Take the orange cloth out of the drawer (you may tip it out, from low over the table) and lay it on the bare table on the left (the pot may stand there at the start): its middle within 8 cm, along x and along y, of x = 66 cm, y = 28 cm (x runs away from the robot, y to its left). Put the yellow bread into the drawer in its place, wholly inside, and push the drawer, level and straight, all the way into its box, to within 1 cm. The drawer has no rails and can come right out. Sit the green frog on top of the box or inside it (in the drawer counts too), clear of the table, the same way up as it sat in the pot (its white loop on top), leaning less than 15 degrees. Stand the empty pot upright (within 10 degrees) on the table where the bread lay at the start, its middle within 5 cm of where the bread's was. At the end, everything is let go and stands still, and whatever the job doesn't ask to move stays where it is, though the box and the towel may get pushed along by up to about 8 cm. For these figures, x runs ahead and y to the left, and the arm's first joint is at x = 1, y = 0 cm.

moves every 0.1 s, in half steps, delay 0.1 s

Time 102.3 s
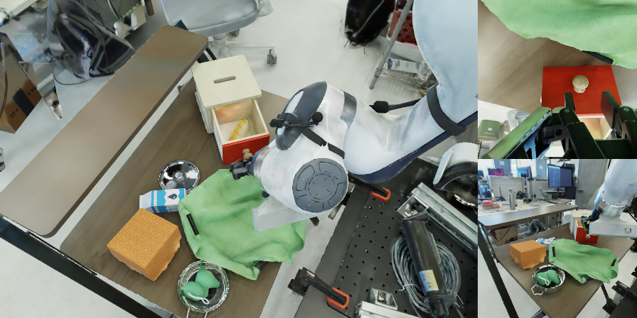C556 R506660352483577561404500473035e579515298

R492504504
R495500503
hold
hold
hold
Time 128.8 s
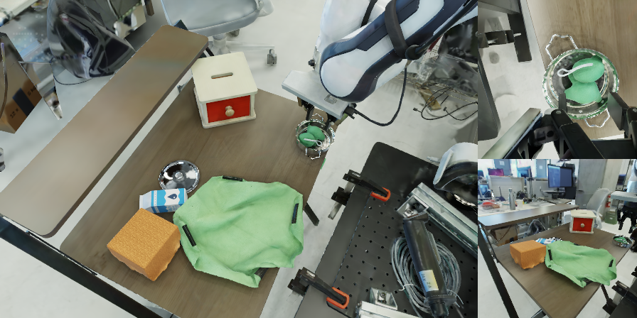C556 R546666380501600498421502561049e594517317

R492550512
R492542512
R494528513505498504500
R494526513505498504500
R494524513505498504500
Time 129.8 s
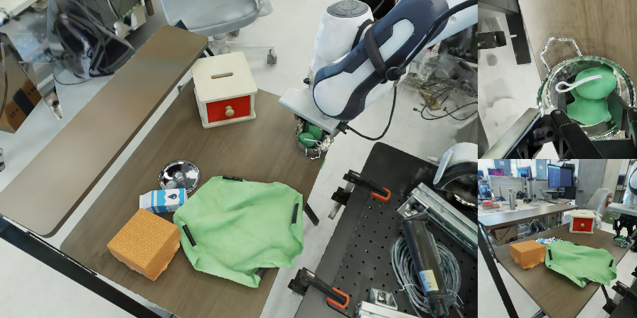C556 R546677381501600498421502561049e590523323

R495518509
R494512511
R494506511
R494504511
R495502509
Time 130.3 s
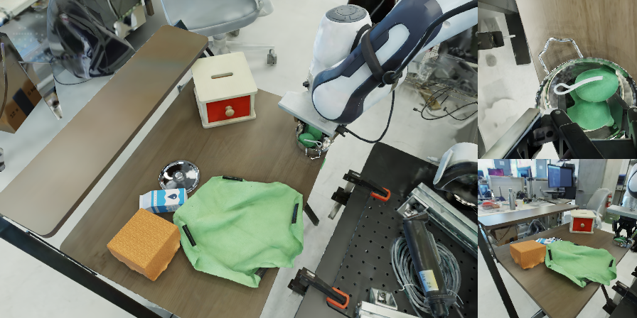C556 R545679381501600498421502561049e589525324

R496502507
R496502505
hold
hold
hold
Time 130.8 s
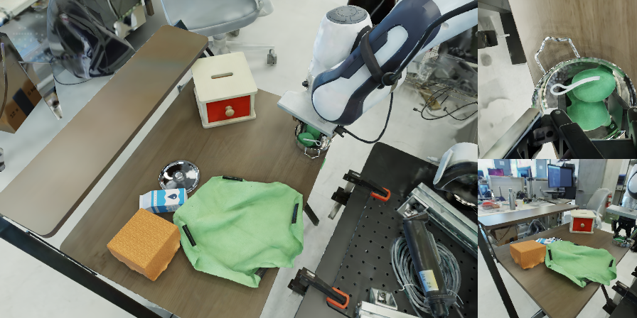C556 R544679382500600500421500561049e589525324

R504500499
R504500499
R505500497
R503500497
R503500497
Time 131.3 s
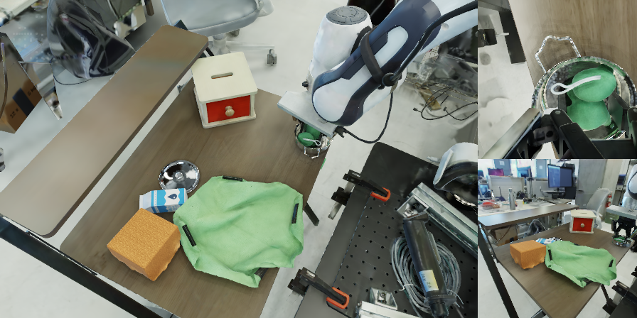C556 R545680382500600500420500561049e589525324

hold
hold
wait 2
R500496500500500500460
R500496500500500500460
R500496500500500500460
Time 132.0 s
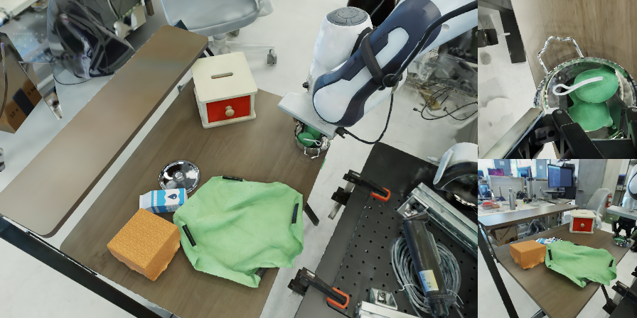C556 R545680382500600500420500560035e589525324

R500496500500500500465
R500496500500500500471
R500496500500500500471
R500478500500500500471
R500458500
R491414503
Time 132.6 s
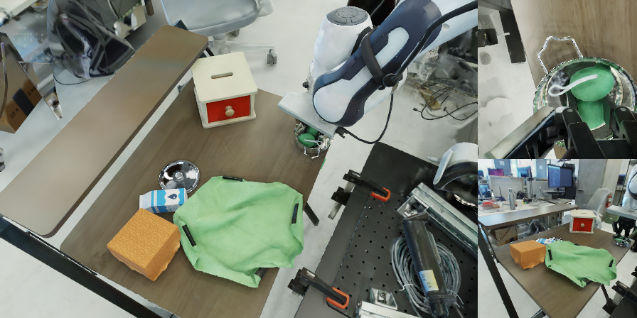C556 R544679382499600501420499560030e590523323

R482376505
R452356512
R422350519
R394360528494502498490
R377376533494504498490
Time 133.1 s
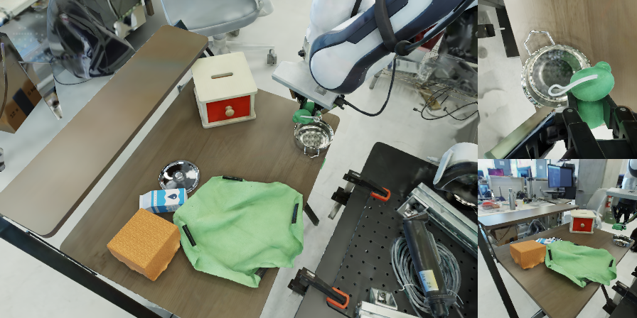C556 R536655387499600503419498559029e592517316

R360408542492506499490
R348436551492506499490
R335472560492506499490
R324504567492506499490
R324530568492506499490
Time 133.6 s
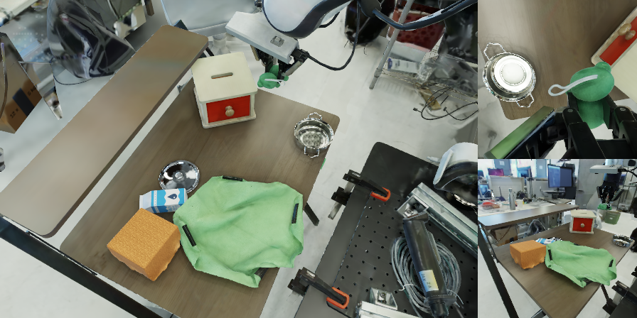C556 R515639395499600504419497558029e588519315

R326544569490506499490
R369568554492506499490
R408586537492506499490
R447584520492508499490
R470570509492508498490
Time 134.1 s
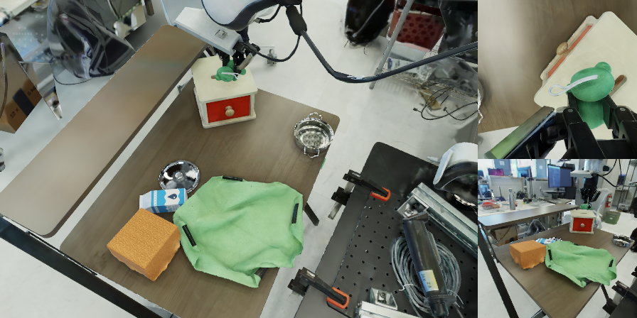C556 R492647405500600503419498558029e575537324

R478542503494506500490
R481522500494506500490
R484510497494506500490
R485508495494506500490
R487510494494506500490
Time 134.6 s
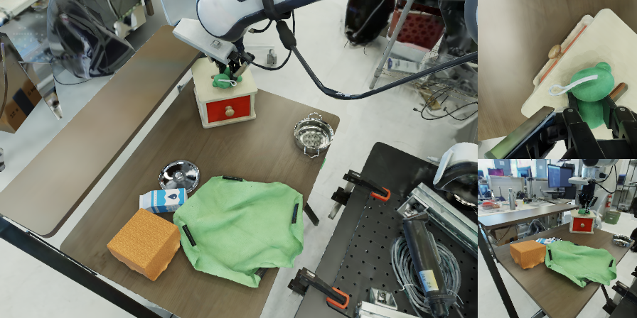C556 R491651406500600503419498559029e572543327

R488512492494506498490
R488514492494504500490
R488510492
R491506495
R495500496
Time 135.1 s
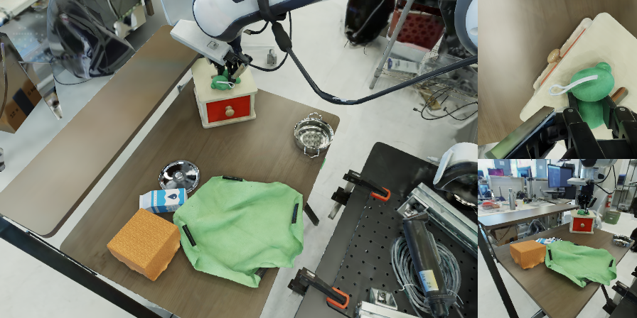C556 R490653405500600500420500560029e571544327

hold
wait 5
R504500499
R504500499
R504500499
R504498499500500500536
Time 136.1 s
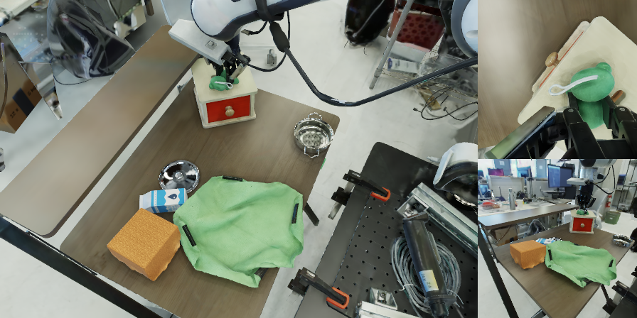C556 R489653405500600500420500561028e571545327

R504498499500500500536
R504498499500500500536
R504498499500500500527
R504482499500500500518
R503466499500500500508
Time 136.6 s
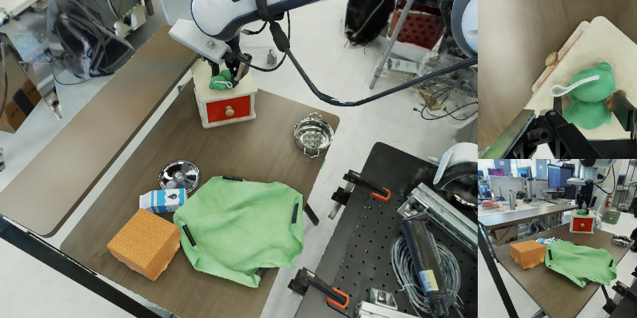C556 R489653405500600500421500561065e571544327

R509428492
R513396487
R535378463
R557374441
R572392427
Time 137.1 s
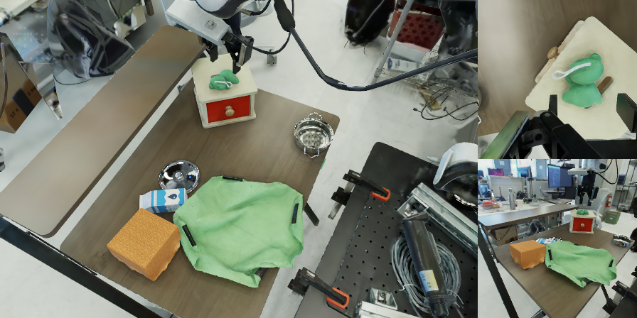C556 R491637404499600500421499561064e575536324

R580408423
R570436435
R555456447
R537478466
R521492480
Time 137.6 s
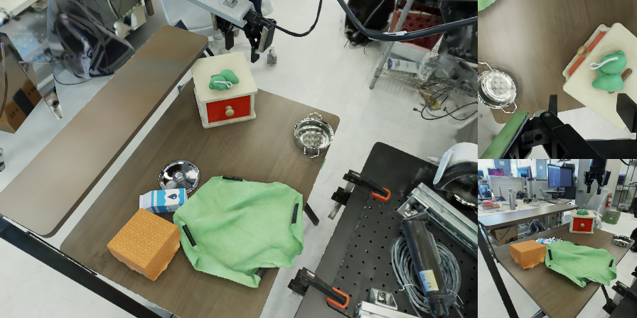C556 R501624394501600499421501561065e583522316

R511498493
hold
hold
R499498504
R496496505
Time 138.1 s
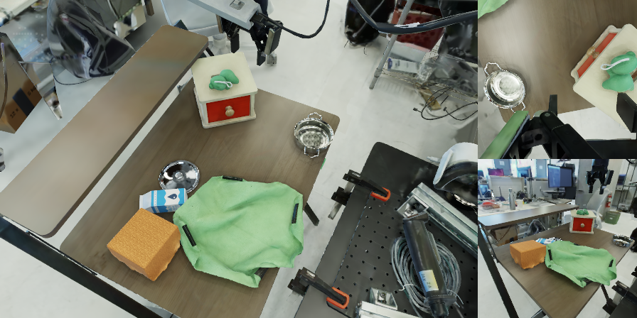C556 R502624392501600499421502561065e584520314

R497498503
hold
hold
hold
hold
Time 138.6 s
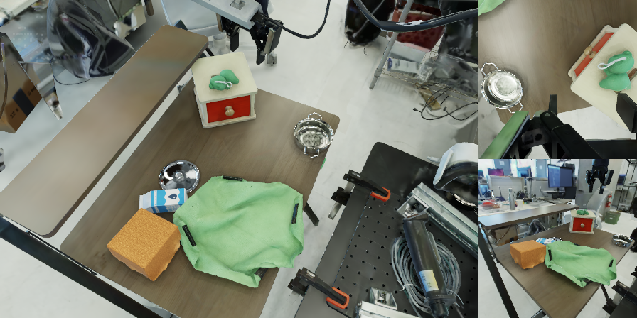C556 R502624393500600500421500561065e585520314

hold
hold
hold
hold
hold
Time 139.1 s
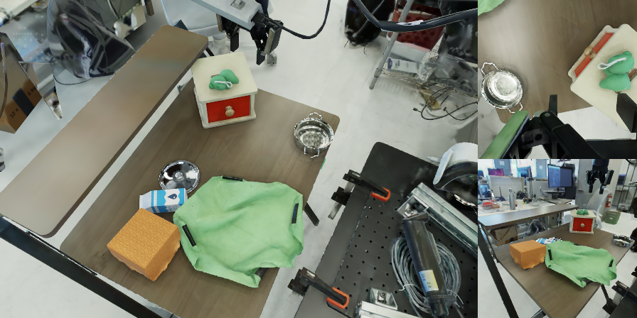C556 R502624393500600500420500561065e585520314

hold
hold
hold
hold
hold
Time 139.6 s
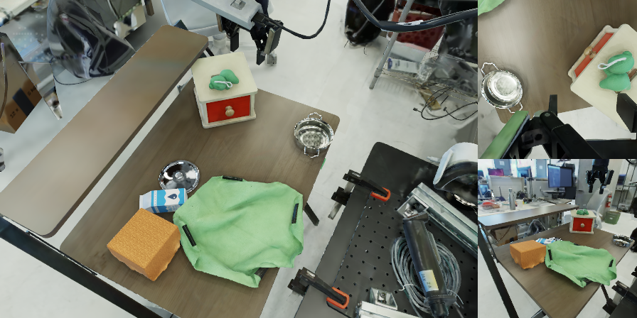C556 R502624393500600500420500561065e585520314

hold
hold
hold
hold
hold
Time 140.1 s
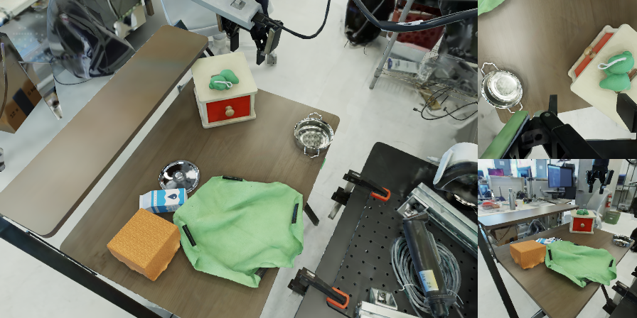C556 R502624393500600500420500561065e585520314

done
